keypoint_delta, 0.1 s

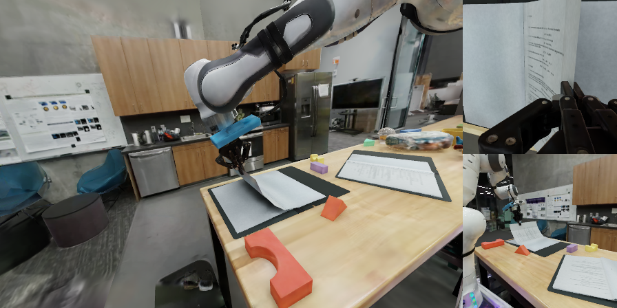R 13 219 499, 30 95 11, -87 32 -37, 1. Camera 369, -3 30 95, 100 10 0

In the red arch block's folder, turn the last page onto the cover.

R565471522467511491474504494
